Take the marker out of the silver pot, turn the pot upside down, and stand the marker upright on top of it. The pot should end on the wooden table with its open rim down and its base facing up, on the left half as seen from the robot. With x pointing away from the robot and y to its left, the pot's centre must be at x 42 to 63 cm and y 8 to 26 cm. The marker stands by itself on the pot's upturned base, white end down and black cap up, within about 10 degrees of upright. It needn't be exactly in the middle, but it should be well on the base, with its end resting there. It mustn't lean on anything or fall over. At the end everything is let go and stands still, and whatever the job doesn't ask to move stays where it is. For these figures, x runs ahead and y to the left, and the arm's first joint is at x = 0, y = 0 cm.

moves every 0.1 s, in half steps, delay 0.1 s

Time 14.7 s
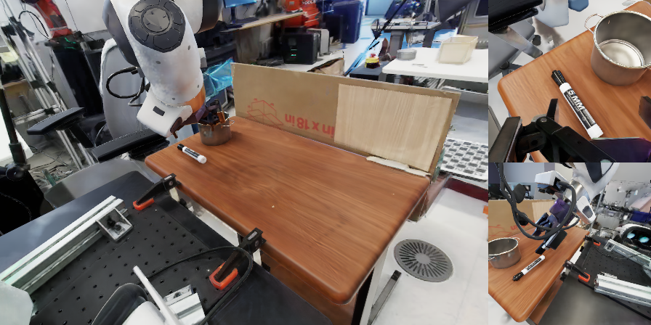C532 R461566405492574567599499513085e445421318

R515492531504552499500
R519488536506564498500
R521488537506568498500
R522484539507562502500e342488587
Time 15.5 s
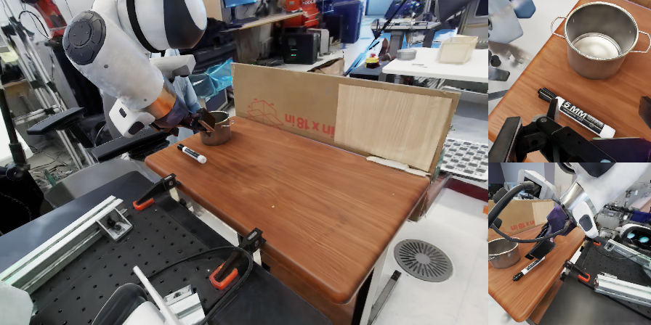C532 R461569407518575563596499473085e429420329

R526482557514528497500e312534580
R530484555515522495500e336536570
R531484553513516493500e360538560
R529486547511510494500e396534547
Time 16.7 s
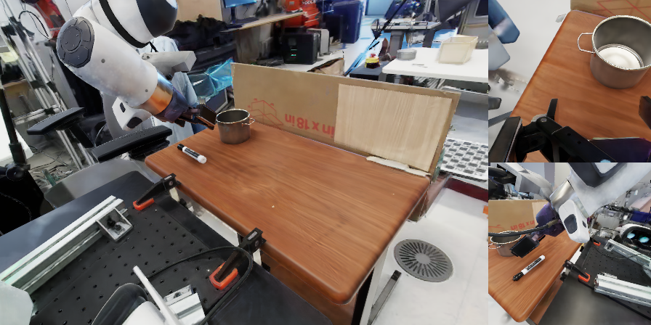C532 R464566414529571565591500459085e402425341

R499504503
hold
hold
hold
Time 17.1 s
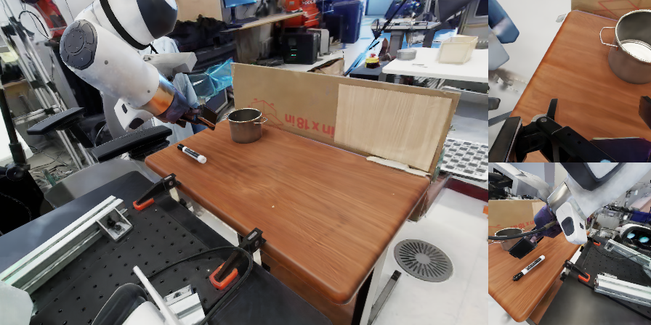C532 R464567415529571565592499460085e401426342

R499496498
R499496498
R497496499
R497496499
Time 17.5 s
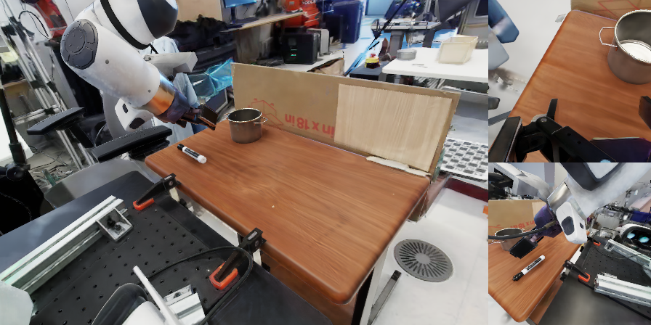C532 R465567415529571565592499460085e401426342

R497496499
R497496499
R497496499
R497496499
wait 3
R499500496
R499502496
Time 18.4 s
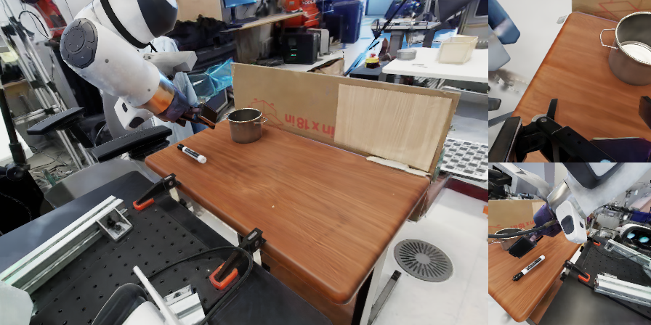C532 R464567415528571565592500460085e402425341

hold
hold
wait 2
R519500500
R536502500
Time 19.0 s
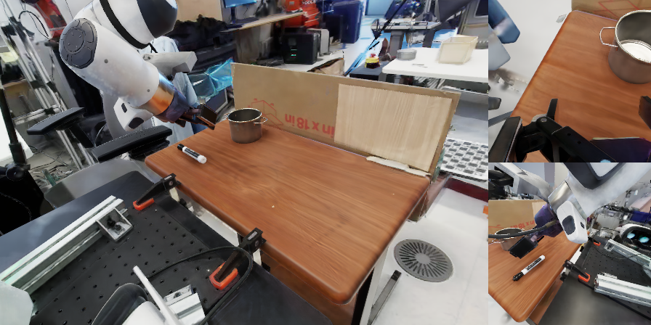C532 R464567415528571565592500460085e403425341

R568504500
R594504503
R606508507501504502500e526530538
R609512509e524538545
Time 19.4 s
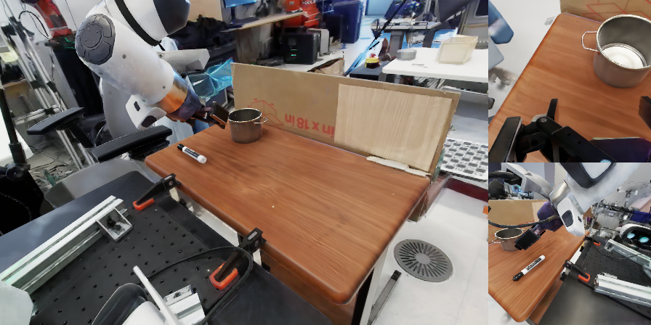C532 R475566413528571565592500461085e406426342

R584522515
R563532523
R541542532
R528548539
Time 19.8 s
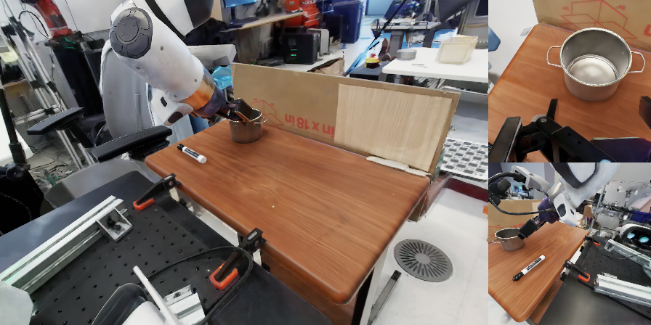C532 R486566414528570565591501459085e410429346

R524556545
R523560547
R525562548
R527562548
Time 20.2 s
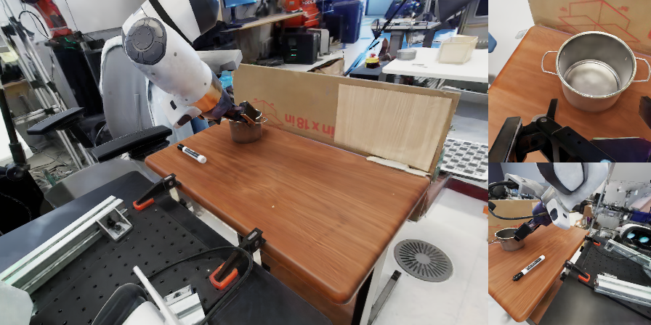C532 R488570419528571565592500460085e410434351

R526560544
R523558543
R520552538
R518548534
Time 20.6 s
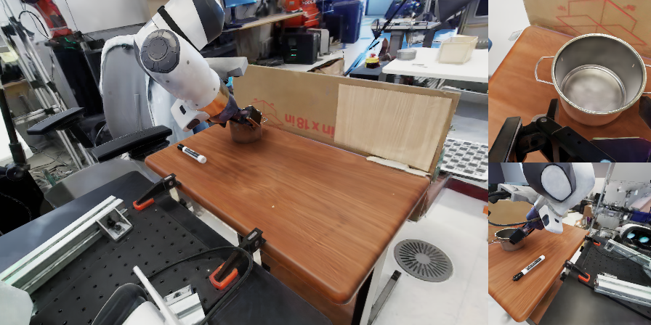C532 R490575423528571565592500460085e410439356

R514542527e494552536
R512538523e492546530
R508534518
R507530514
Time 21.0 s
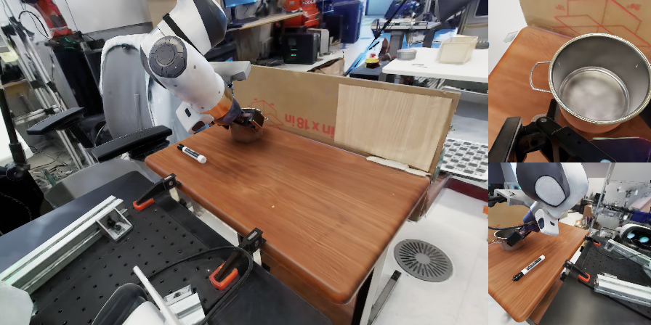C532 R492577426528571565591500460085e410443358

R504526511
R503524509
R503522509500502500460
R503522508500502500460
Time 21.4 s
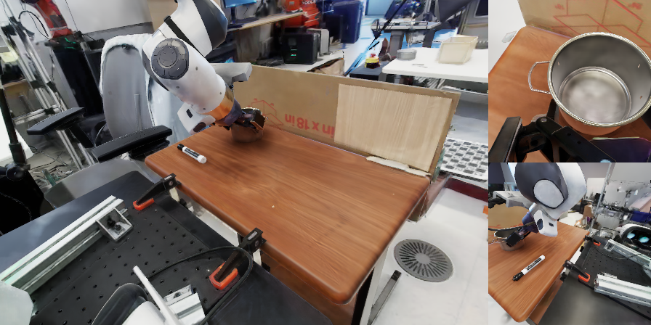C532 R492578427528571565591500459084e410444359

R501518504497502499460
R501516502e493518511
R501516502
R500516500
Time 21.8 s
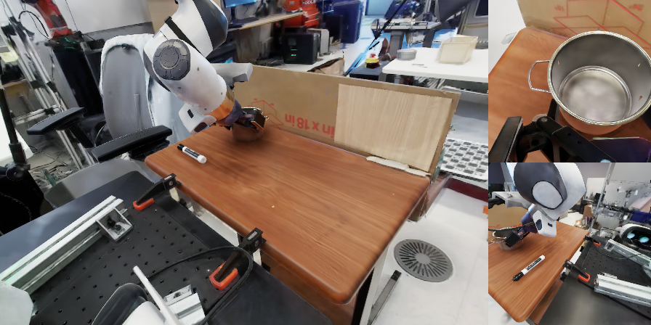C532 R492578427529571565591500459084e410445360

R499516498
R499516498
R499516496
R499516496
R498516494
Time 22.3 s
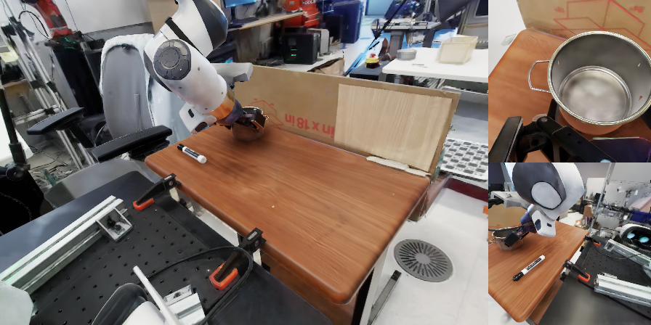C532 R493578428529570565591500459084e409445360

R498516494
R498516494
R498516494
R497516492
R497516492
R497516492
R497506492
R497494492
R497476492497498499490
R497458492497494499490
R495450493496478501490
R493444492496462501490
R488446491495440504490
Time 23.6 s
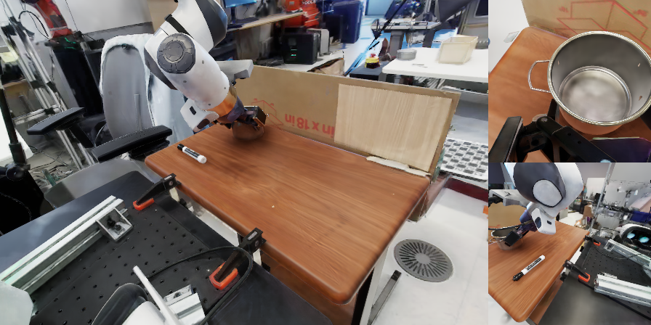C532 R492576428523573564595498468084e411444359

R487452488494424506490
R486456484487416507490
R483458483480412505490
R483458489472414499490
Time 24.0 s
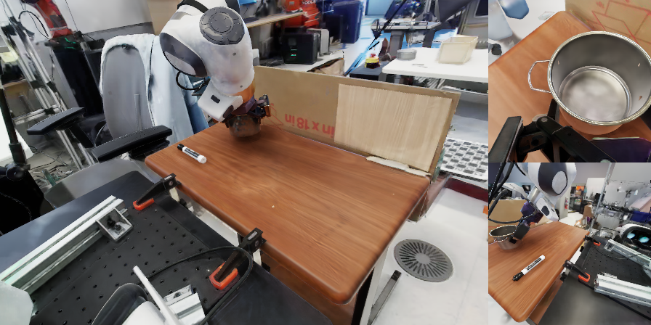C532 R491574426495580560599499510084e417441357

R482460498468418492490e523488486
R484464501461430486490e500494494
R486468503457438481490
R487470500453448474490
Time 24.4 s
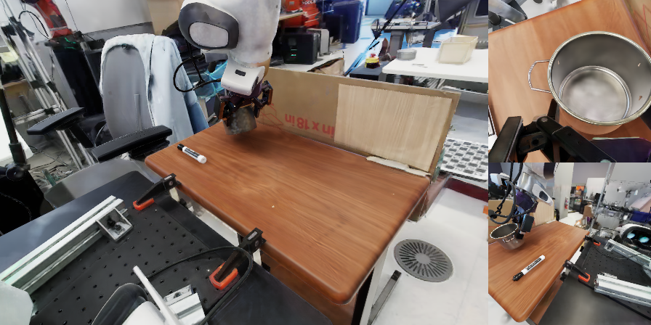C532 R489570424480591537588500548084e418441356

R490474497450456467490
R494478494446468460490
R495482493442476455490
R501484491440486449490
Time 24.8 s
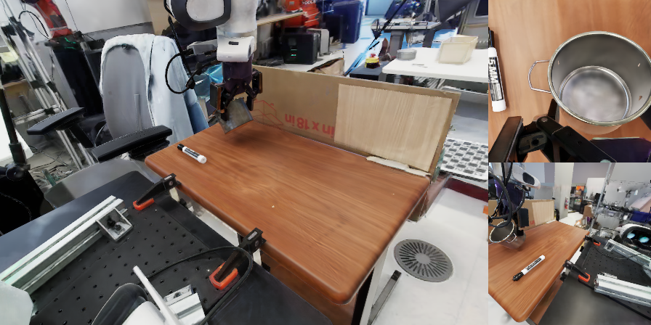C532 R487567423494600507577500564084e408444358

R506484492437492446490e402574534
R509484490439496445490e411586535
R513482489439498445490
R516482490444500450490
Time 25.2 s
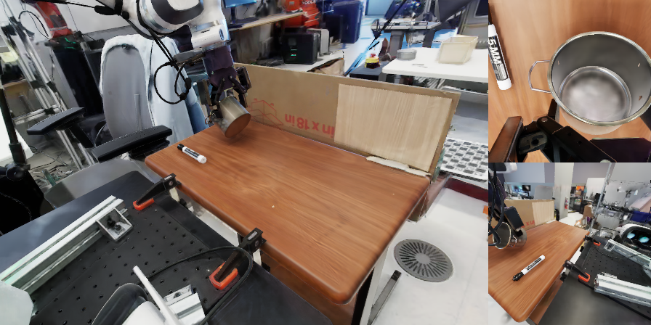C532 R485566422518596480574500567084e395452362

R518480492447500453490
R519480493454500459490
R518480496460500465490
R516480497468502475490
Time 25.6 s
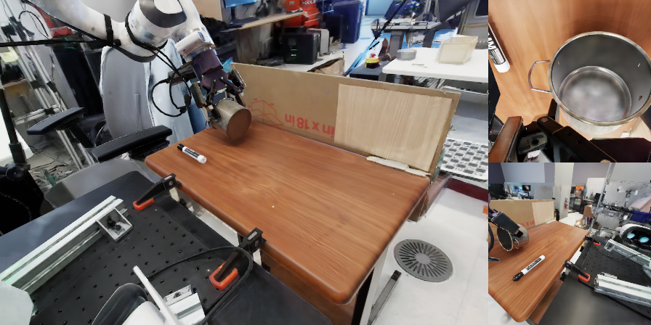C532 R486565421541580456574499567084e386466366

R514480497474502481490
R512488498483502489490
R508494499489500493490
R506504498493500498490
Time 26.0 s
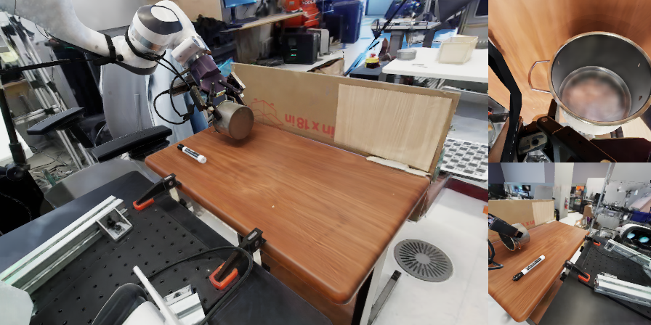C532 R487566421548571449574498567084e385474368

R506508498494502502490
R503512497
R502514499498502505490
R498514501498502507490
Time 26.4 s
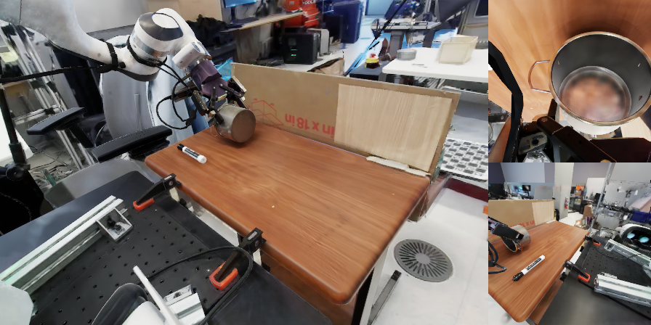C532 R488569420550569448574497568084e385477368

R496512501498502507490
R497506503500502506490
R497502503501502508490
R497502503501502508490e520484504
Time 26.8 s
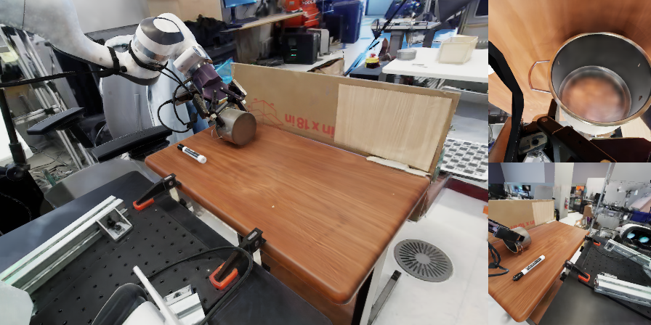C532 R488570420550569448574497568084e385479369

R497502503501502508490
R497502503501502508490
R496502501501502508490
R494502502501502508490
R492500501501502508490
R489500500500502506490
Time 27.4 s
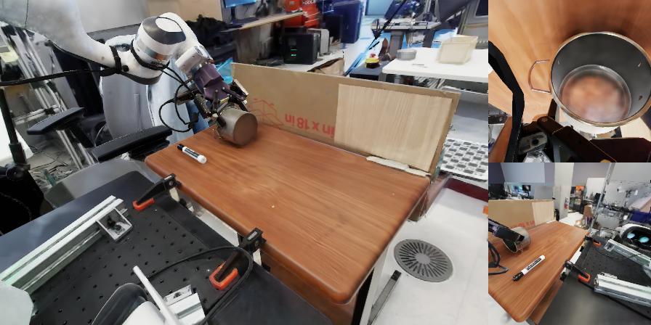C532 R489570421549569447574498567084e387478369

R489500500
R491500499
R493500498
R497500497
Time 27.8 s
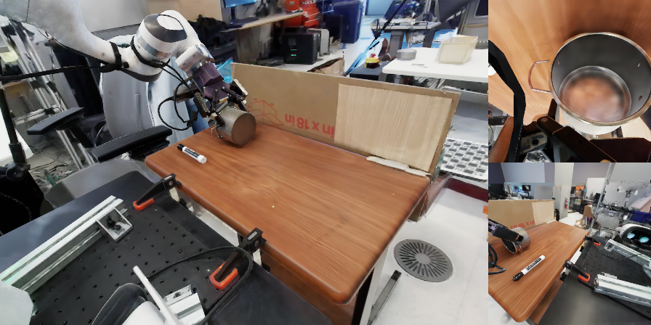C532 R487570421547571448574500567084e388477369

R501500496
R501500496
R501500496
R501500496
R501500496
R501500496
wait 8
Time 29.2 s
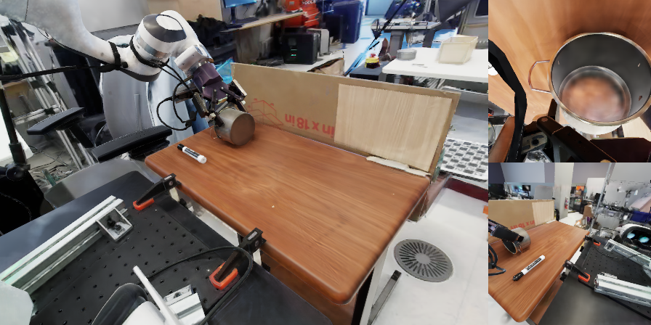C532 R487570421547570447574500567084e388476369

R504500501
R504500501
R504500501
R504498501
R503498501
R503498501500500500514
hold
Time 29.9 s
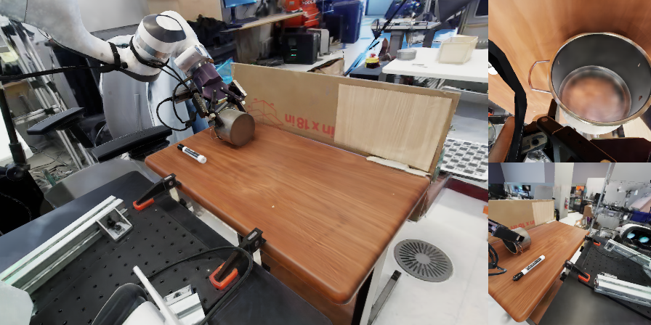C532 R487570420547570447575500567084e387477369

hold
hold
R501496504
R499496504
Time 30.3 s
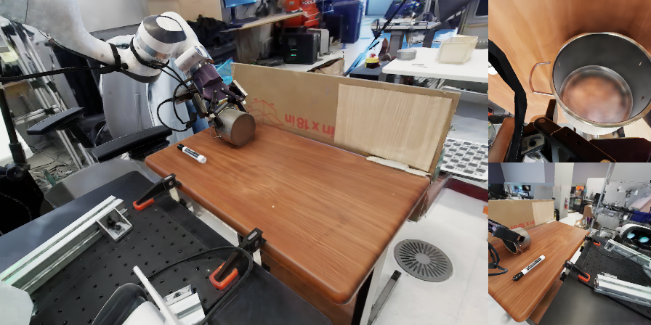C532 R487571420547570446575500567087e387477369

R499498504
R498498505
R498500505
R498500505
R496490506
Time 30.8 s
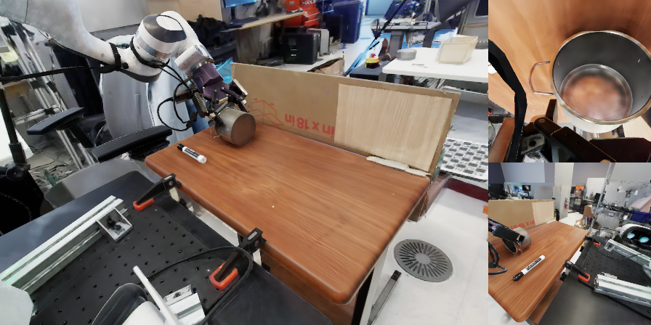C532 R487570420548570447574500567087e387477369

R494480506
R492464507504500505500
R489450506507500508500
R487454500521500522500
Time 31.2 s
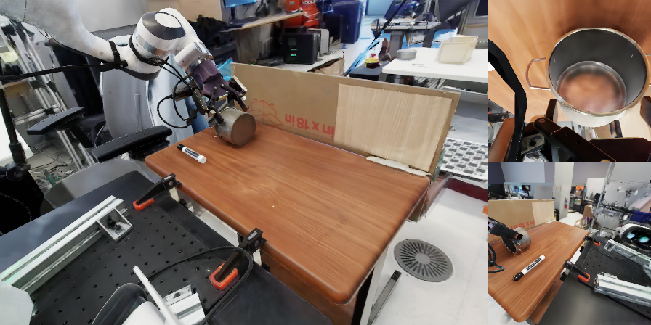C532 R488567422549570448574498567087e387474368

R488462491531500536500
R494478483548500551500
R498490477560498562500
R497498473568498567500
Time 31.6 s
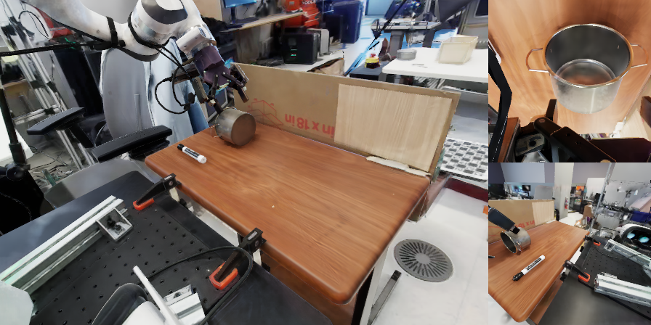C532 R489562423535586462575498566087e390463366

R491500475571498570500
R484500478574496572500e639332418
R480496486575496569500e651350411
R480488490579496568491
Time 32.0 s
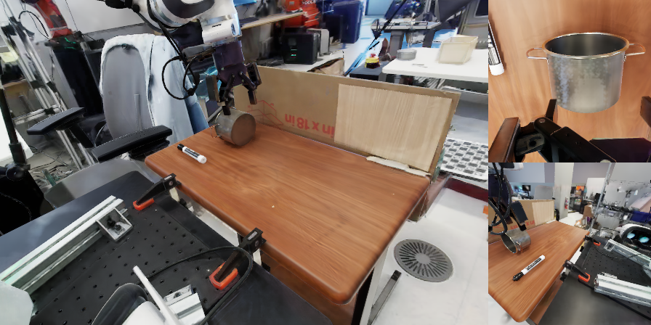C532 R492565419503600494576502565087e405446359

R481478494580496565491
R487474494575496558500
R487476492570496554506
R485480493559496547506
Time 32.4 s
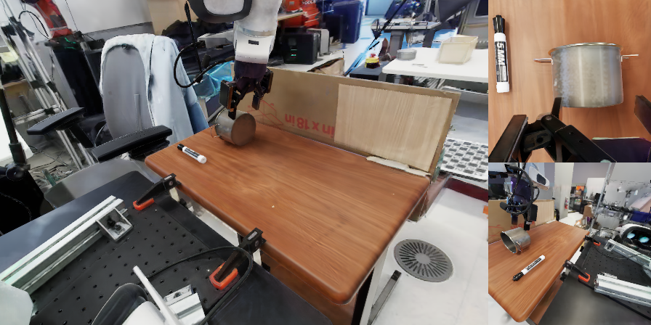C532 R492563418472591531576501565079e425436351

R483486495551496542505
R484492497538496531500
R485494499529496524500
R488500502518498515500
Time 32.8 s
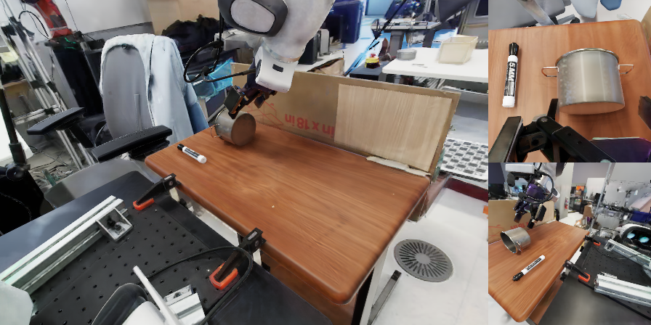C532 R492561416456575550575500566084e436436346

R489504504512498509500
R491508503506498504500
R492510501
R493512498
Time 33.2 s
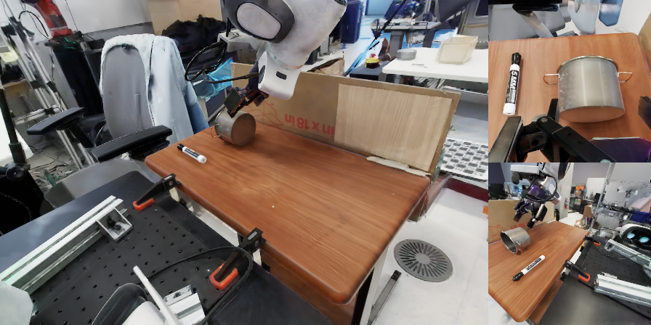C532 R491560417454571553575500566084e438436346

R495510498
R497510497
R499508498
R501504497
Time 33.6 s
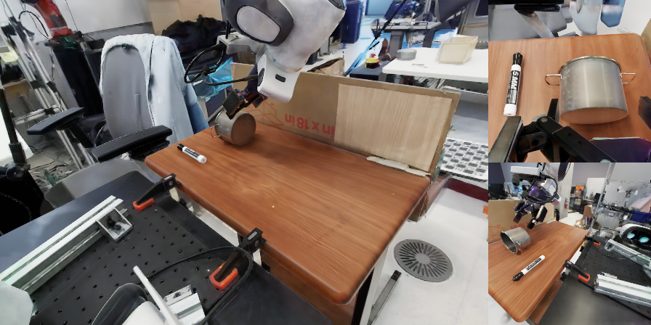C532 R491562417453571553575500566084e439436346

hold
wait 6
R495504504
R493510509
R487520517
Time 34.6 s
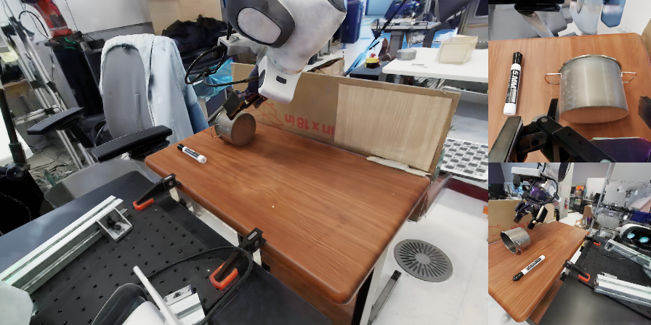C532 R491562417453570553575500566084e439437346

R484528522
R484536527
R486540528
R491542524
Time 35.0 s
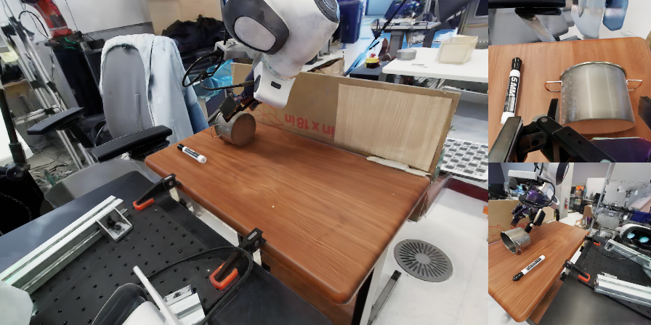C532 R487565420451569553575501567084e439439348

R496540518496502495500
R500536513495502493500
R505530509497502492500
R506522506497502492500
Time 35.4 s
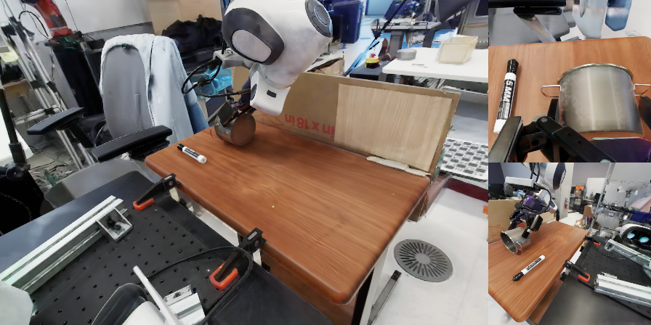C532 R485569423450569553574502567084e440442350

R508516504497502492500
R508512504497502492500
R507510502497502492500
R507510502497502492460
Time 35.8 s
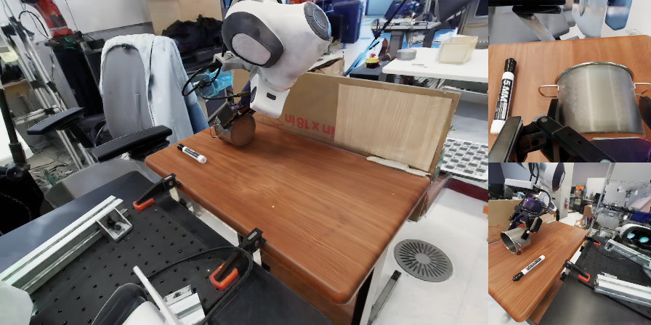C532 R485570423451569553574502567084e440443351

R506510500497502492460
R504510499498500494460
R502510495
R502510493
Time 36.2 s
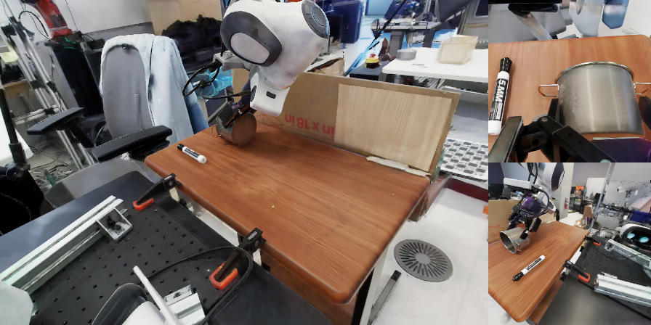C532 R486570424452570553575500566084e439442351

R502510493
R502510493
R500510494
R500510494
R500510494
R500510494
R500510494
R500510494
R500510494
R500510494
R500510494
R500510494
R500498494
R500488494
R502470493494500494490
R499452492491500493490
R496452489477500483490
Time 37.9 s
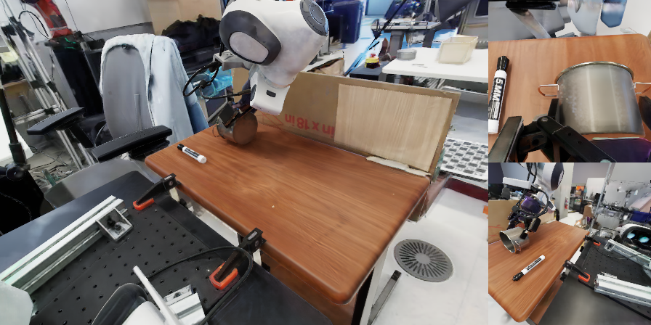C532 R487570425455572553575498567083e437441351

R493452486466502476490
R488464483451502464490
R483476483442504457490
R485486480436504450490
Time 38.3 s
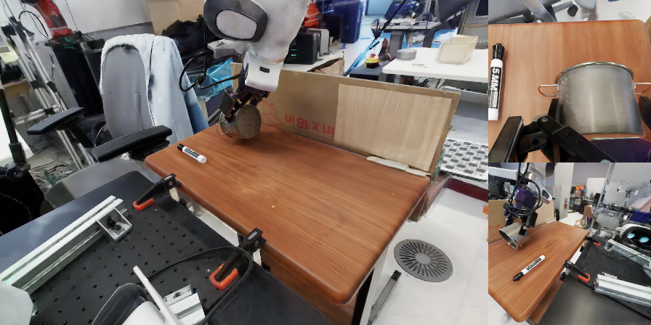C532 R489567424466586539574498568083e430438351

R488494479435504447490e396494517
R495498474434506445490e397516527
R507504472433506443490
R517508471433508441490
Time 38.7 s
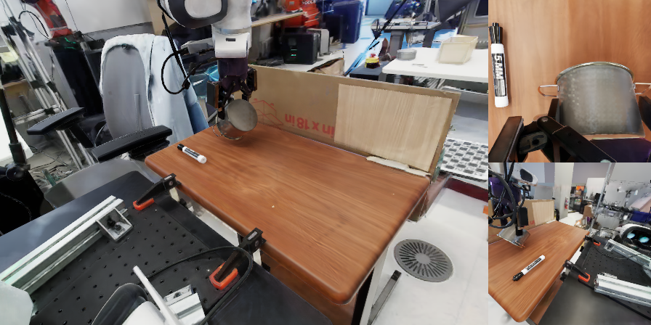C532 R485567423496600505573500569083e412440355

R526510476431506437490
R527508480432506439490
R528506482432508439490
R532500482439508445490
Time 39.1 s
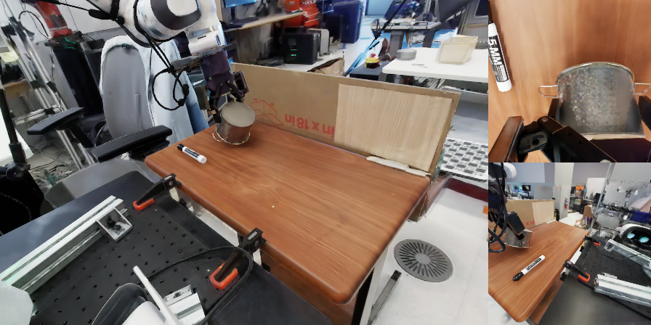C532 R484570422524594475572500569083e398451362

R535494484444508448490
R535488484453508457490
R531484485462508464490e496578525
R527484486474508475490e506554517
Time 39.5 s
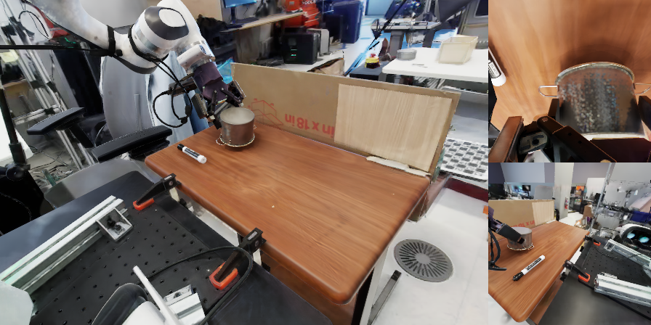C532 R485573421542579456572501570083e390466367

R523488488481508481490
R519492487487510488490
R518498485490510491490
R516500486492510494490
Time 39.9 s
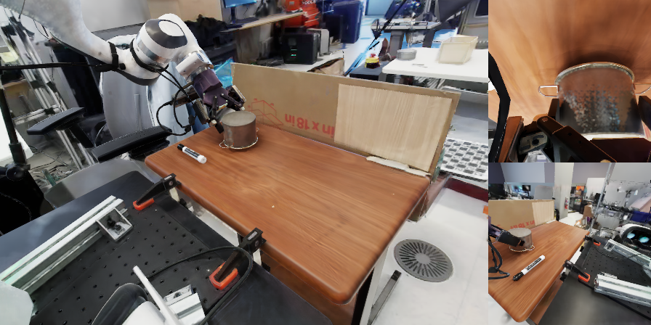C532 R487576421547574452572500570083e390473369

R514502485492510496490
R510500486494510496490
R506498487495510498490
R504498488495510498490
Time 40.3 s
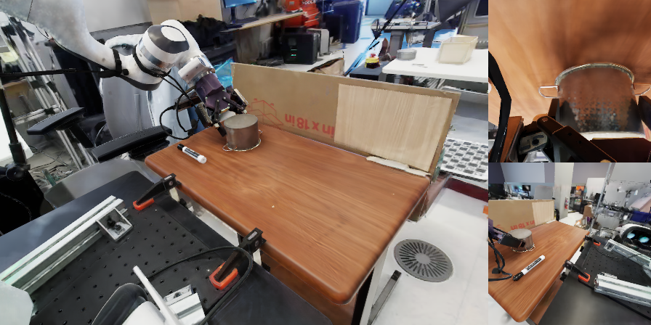C532 R488578421548573451571500570083e390475369

R504498488495510498490
R504498488495510498490
R504498488496510499490
R504498488496510499490
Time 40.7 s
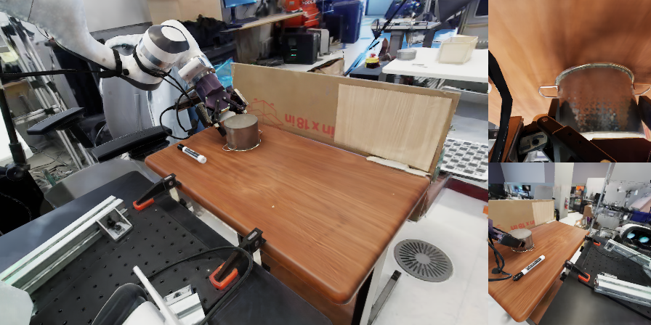C532 R488578421548573451572500570083e390475369

R504498488496510499490
R504498486496510499490
R504498486496508499490
R502498489497504499490
